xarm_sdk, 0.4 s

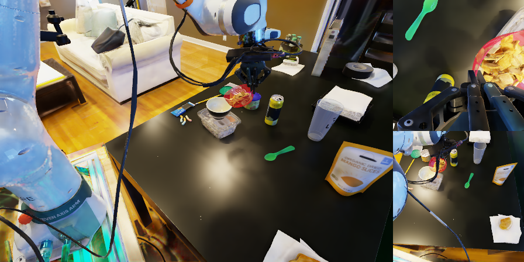R 676 57 237, 11 -13 -98, -55 82 -17, 3. Camera 158 -401 612, 38 65 -65, 85 -52 -3
arm.set_servo_cartesian([676.5, 57.1, 237.3, -170.1, 1.1, -145.9])
arm.set_gripper_position(31)

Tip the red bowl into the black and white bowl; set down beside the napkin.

arm.set_servo_cartesian([683.7, 53.4, 236.6, -168.4, -0.4, -146.7])
arm.set_gripper_position(0)
